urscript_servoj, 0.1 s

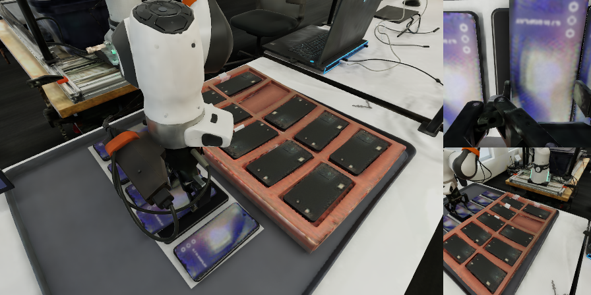R joints -31 43 6 -98 -7 142 -103, 604 -299 36, 1 -2 -100, -99 12 -1, 69. Camera 858 -480 466, -47 54 -69, 74 67 2
servoj([-0.5490, 0.7495, 0.1025, -1.7073, -0.1266, 2.4714, -1.8023])
rq_move(56)

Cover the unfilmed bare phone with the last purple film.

servoj([-0.5611, 0.7627, 0.1150, -1.6795, -0.1051, 2.4397, -1.8418])
rq_move(85)
